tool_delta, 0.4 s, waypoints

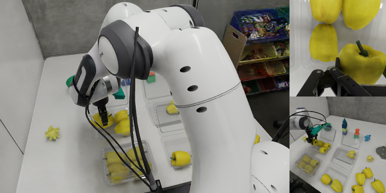R -194 733 674, 0 100 0, 33 0 -94, 70. Camera 860, 0 66 75, 100 0 0

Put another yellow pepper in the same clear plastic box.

R508497556500500494466
